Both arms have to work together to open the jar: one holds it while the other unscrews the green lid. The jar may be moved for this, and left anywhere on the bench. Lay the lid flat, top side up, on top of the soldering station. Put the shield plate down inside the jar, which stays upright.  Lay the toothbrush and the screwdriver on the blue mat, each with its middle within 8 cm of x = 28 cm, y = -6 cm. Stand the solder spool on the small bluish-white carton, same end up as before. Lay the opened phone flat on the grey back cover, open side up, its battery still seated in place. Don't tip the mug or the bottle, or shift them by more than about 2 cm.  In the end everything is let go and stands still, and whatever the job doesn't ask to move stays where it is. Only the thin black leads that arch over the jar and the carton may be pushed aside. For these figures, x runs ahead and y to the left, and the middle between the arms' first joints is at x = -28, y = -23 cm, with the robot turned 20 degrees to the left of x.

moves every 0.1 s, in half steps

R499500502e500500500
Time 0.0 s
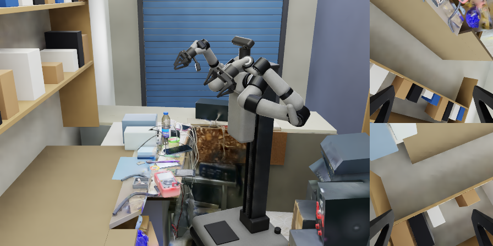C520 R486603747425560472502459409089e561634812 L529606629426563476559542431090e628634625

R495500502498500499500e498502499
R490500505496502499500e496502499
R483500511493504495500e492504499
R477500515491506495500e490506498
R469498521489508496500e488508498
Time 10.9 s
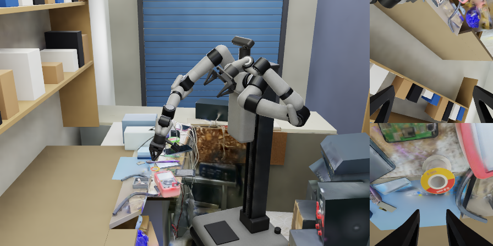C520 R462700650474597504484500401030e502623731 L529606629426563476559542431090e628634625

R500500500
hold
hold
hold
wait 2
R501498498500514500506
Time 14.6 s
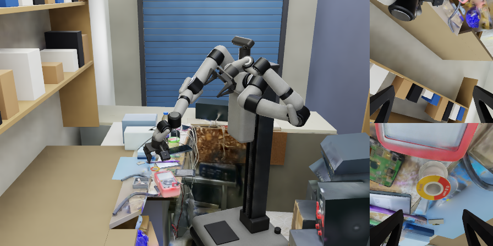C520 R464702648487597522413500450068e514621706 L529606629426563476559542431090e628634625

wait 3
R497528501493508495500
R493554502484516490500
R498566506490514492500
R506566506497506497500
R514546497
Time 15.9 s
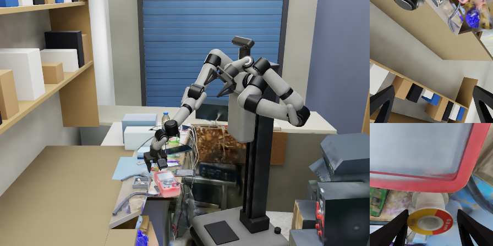C520 R463715647492599514410499457052e516629704 L529606629426563476559542431090e628634625

R499504508503502499476
R501506509503502499483
R502506505501500498483
R505506504501500498483
R503482503
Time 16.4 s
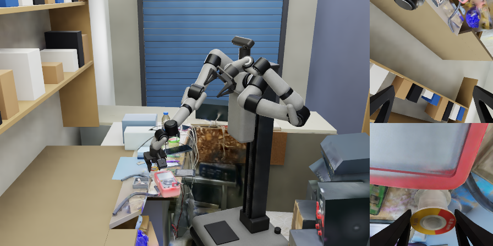C520 R463715647492599515410499456049e516628705 L529606629426563476559542431090e628634625

R502462505
R494428506
R480398503
R483428500
R485470501
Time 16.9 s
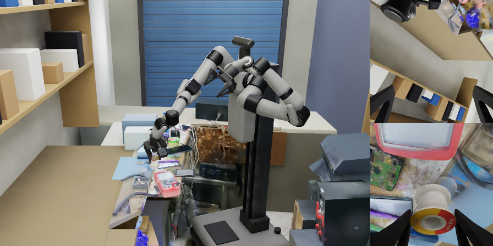C520 R463701647493599515410500456049e511624711 L529606629426563476559542431090e628634625

R495496502
hold
R498496499
R499496497
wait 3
R491476537
R480454572
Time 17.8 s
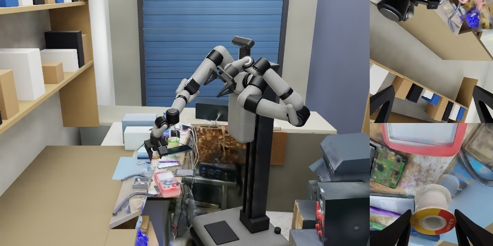C520 R464698650494599514411501455049e508623716 L529606629426563476559542431090e628634625

R463444603
R452444615503506503490
R467454597e469442587
R476460578e480438567
R474458565
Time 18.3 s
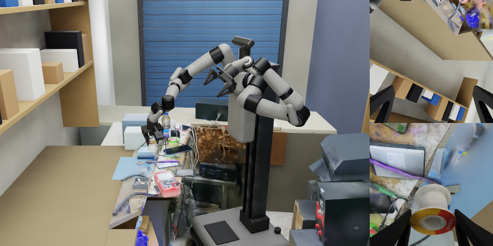C520 R458687672495599516410502457049e499614738 L529606629426563476559542431090e628634625

R470464566
R473480575
R475488574
R476488572e501466556
R477490570e504464555
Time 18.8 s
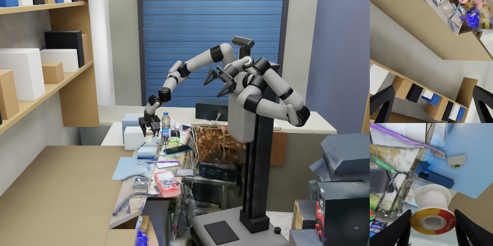C520 R453683690494599516409501458049e498608753 L529606629426563476559542431090e628634625

R474490571
R475496574
R478498573
R479502571
R483526558
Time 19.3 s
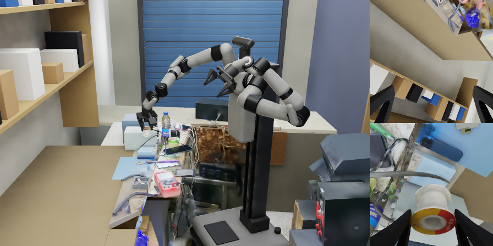C520 R448683707493598516409500458049e500604765 L529606629426563476559542431090e628634625

R486550544
R494560534
R498566518
R495562507
R496556499
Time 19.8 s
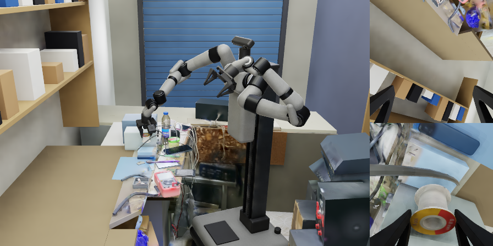C520 R447698714494598517409501459049e501610768 L529606629426563476559542431090e628634625

R502546488
R500534489
R496526492
R495520492
R495516492
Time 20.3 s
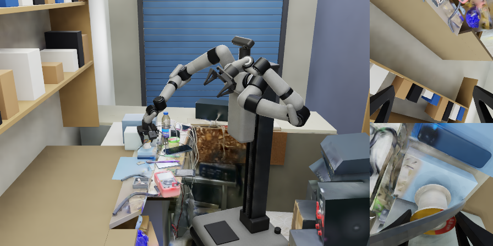C520 R447705714494598516409501459049e501616766 L529606629426563476559542431090e628634625

R496516492
R496514492
R496514492
R496512492
R496508492
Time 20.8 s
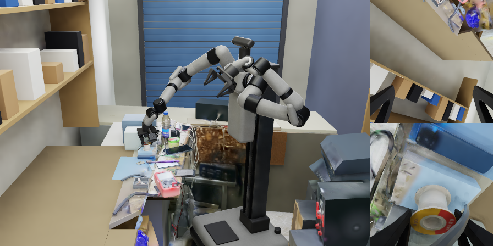C520 R447708714494598516409501459049e501617765 L529606629426563476559542431090e628634625

R496506492499496502519
R496506492499496502519
R498504493497496501516
R500502494
R499500496
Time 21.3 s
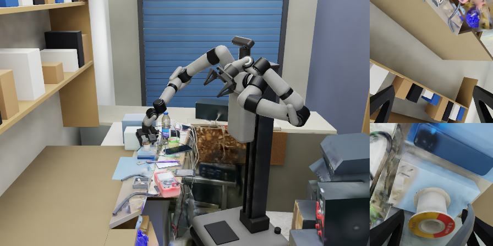C520 R447709713493598516409501458066e501618765 L529606629426563476559542431090e628634625

R498500495
hold
hold
hold
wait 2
R500474500
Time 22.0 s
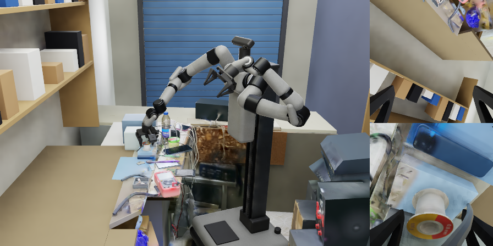C520 R447709712493599515410500457066e501617765 L529606629426563476559542431090e628634625

R500446500
R497410503
R495390507
R506388506503498503500
R520396503505492504500
